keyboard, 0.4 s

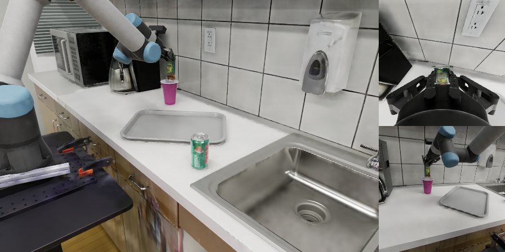R -101 233 1355, 49 62 62, 80 -3 -60, 29. Camera 467, 0 40 92, 100 0 0

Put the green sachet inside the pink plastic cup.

> a1 f59 s1 x29
